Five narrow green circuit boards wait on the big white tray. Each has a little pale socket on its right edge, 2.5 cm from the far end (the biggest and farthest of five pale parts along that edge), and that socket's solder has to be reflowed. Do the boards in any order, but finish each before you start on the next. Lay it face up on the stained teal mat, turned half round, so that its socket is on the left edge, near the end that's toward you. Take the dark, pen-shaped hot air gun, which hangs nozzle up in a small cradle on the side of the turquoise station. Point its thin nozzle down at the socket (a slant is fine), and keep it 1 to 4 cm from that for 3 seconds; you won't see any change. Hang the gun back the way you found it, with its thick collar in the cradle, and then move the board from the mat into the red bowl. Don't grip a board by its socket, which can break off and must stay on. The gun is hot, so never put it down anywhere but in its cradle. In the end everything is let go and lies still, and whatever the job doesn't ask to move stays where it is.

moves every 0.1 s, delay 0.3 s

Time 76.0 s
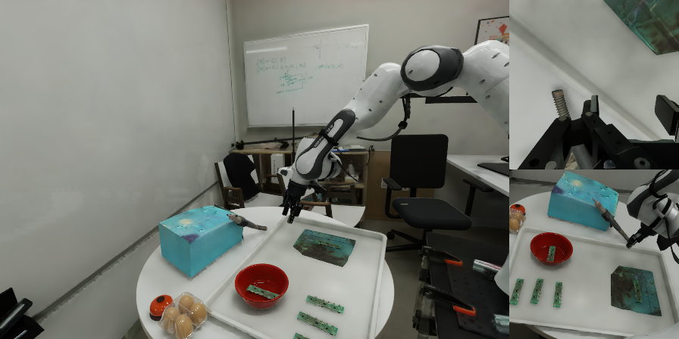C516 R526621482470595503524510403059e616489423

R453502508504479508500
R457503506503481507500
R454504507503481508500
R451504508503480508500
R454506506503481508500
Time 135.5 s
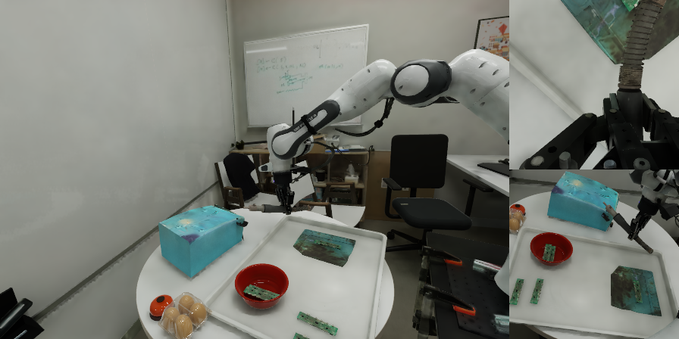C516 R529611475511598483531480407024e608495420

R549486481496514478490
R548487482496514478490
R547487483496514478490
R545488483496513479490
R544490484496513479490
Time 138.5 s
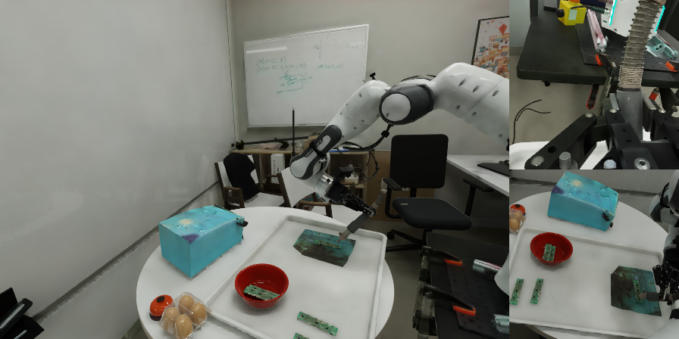C516 R603603450566532432435478427024e607505425

R499499494499503500490
R500499496
R500499498
hold
hold
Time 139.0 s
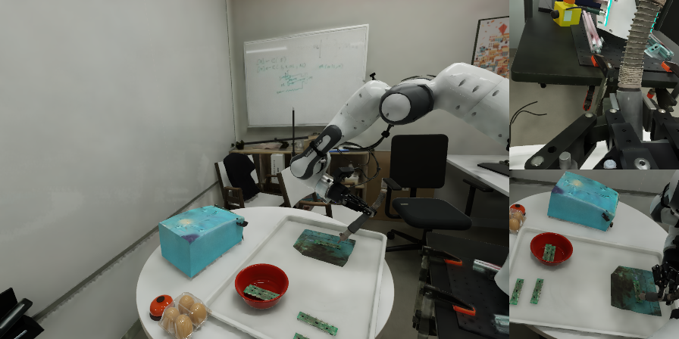C516 R602603449565531430433478429024e608505425

hold
hold
hold
hold
hold
hold
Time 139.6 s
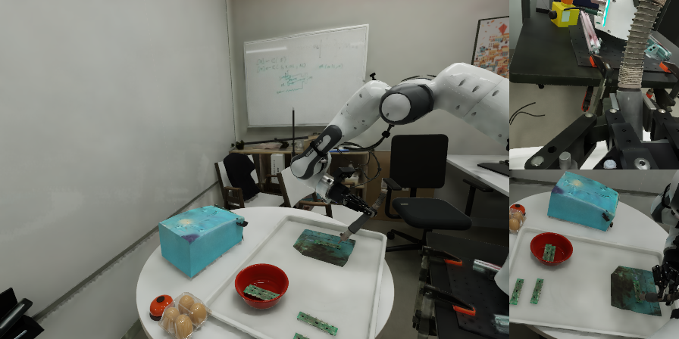C516 R602603449564531429433477429024e608505426

hold
hold
hold
hold
hold
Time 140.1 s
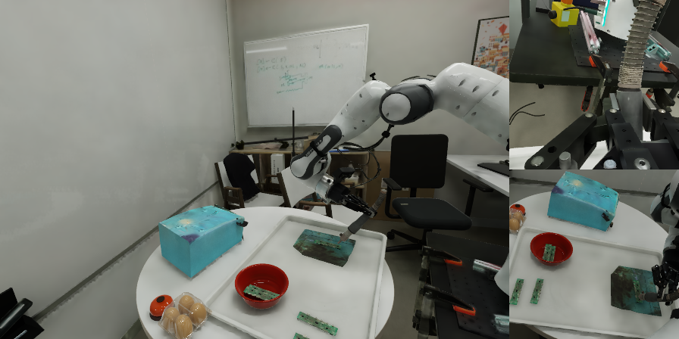C516 R602603448564531429433477429024e608505426

hold
hold
hold
hold
hold
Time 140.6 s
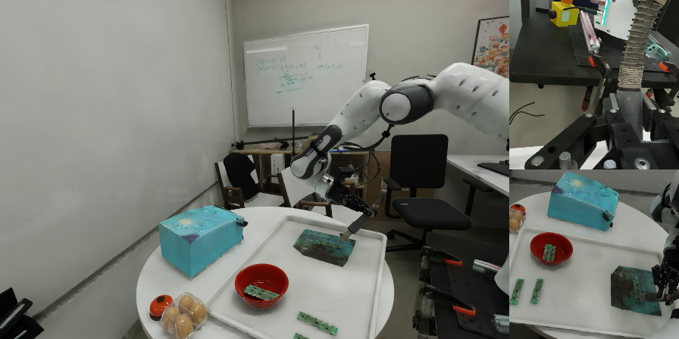C516 R602603449564531429433477429024e608505426

hold
hold
hold
hold
hold
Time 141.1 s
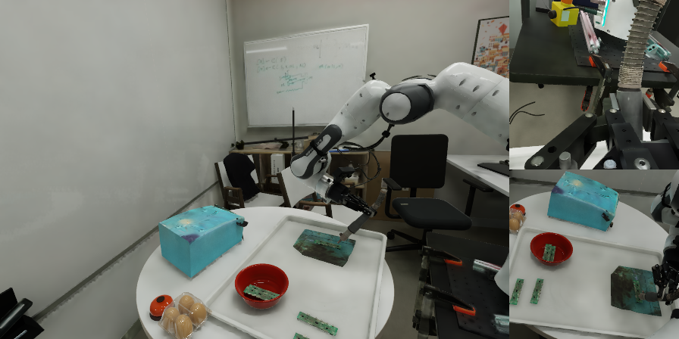C516 R602603449564531429433477429024e608505426

hold
hold
hold
hold
hold
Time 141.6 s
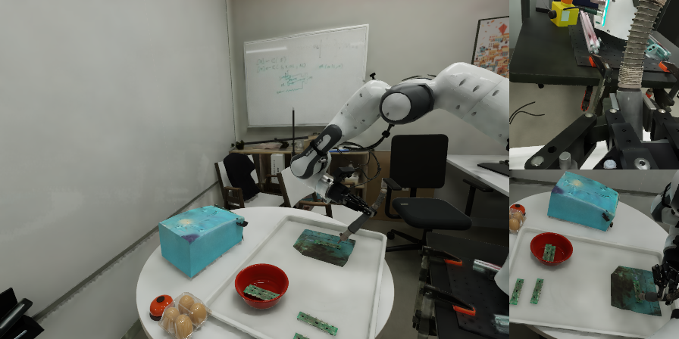C516 R602603449564531429433477429024e608505426

hold
hold
hold
hold
hold
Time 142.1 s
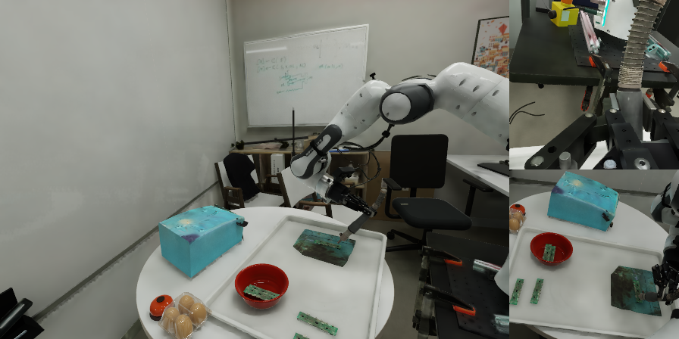C516 R602603449564531429433477429024e608505426

hold
R487500504501497506490
R474500509503494512490
R461500514505490519490
R454500519506488523490
R451499521506486524490
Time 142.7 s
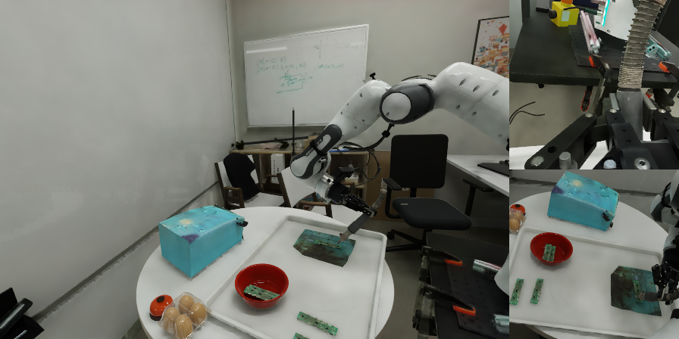C516 R601603449564532430434477429024e608504425

R451500521506486524490
R452502521505486524490
R452503521505486524490
R452504522505485524490
R452504522505485524490
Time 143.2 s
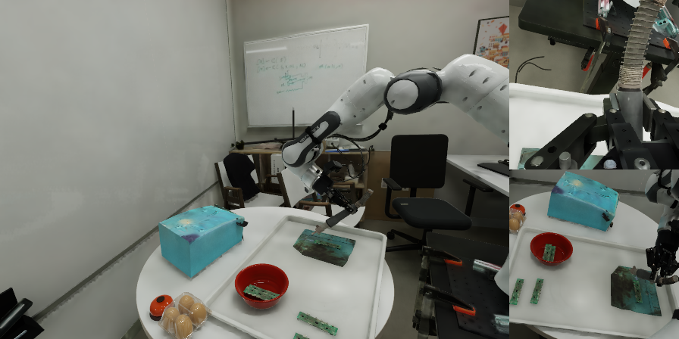C516 R585602454561553441451467419024e608499422

R451504522505485524490
R451504521505485524490
R451505521506485523490
R451505521506485523490
R452506520506485523490
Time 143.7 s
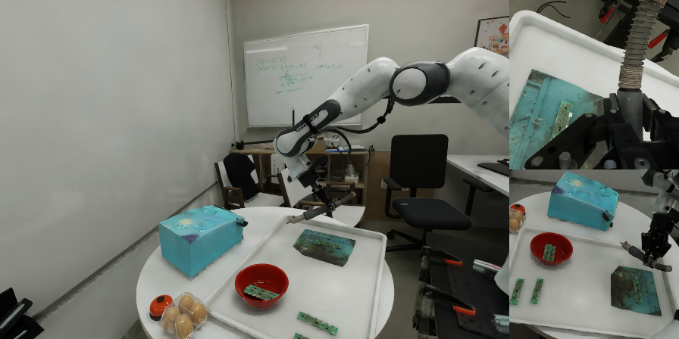C516 R567603460550574455475462411024e608494419

R452507519505485523490
R453508518505486524490
R453508517505486524490
R454509517504486524490
R454508516504486524490
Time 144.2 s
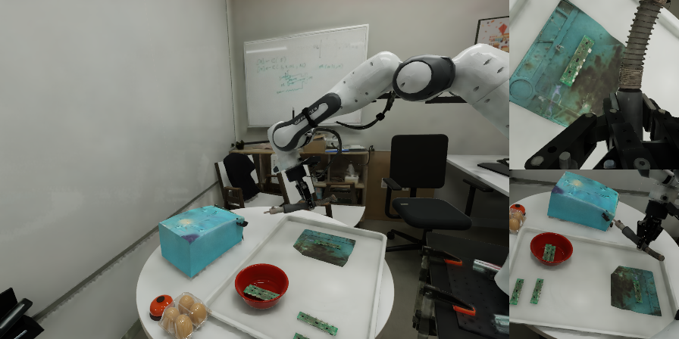C516 R548604467533589469501467406024e608492418

R453509515503486524490
R452510515503487525490
R451511515503487525490
R451514516504487525490
R450516517504487524490
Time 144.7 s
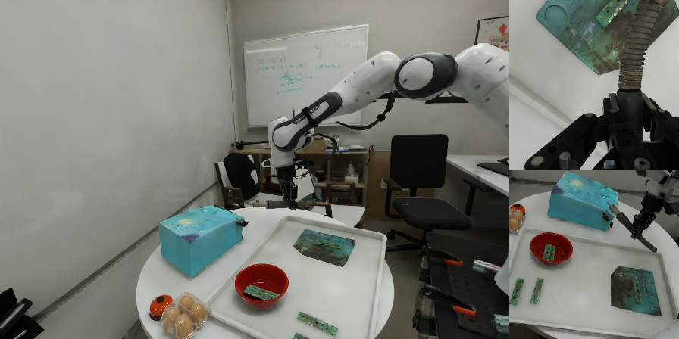C516 R531606474511597480525478406024e609492419

R449519517504487524490
R448520518504487524490
R447520520504487525490
R446520522504487525490
R445520524505487525490
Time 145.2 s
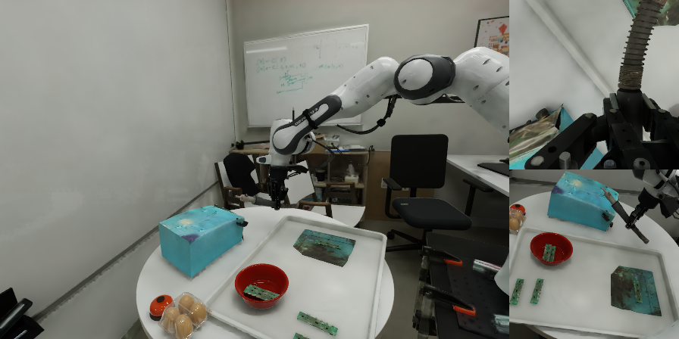C516 R514607479486598486544494410024e611494422

R444520525505488525490
R443521525505488525490
R453526521504490522490
R463532518504492518490
R477536514503496513490
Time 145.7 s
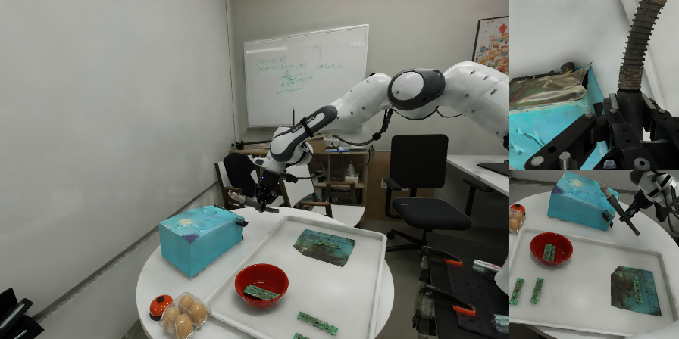C516 R498610483462591487557513419024e611504427

R486536510502498508490
R490536509502499505490
R492534508502500504490
R492527508502500503490
R492526508504500502490
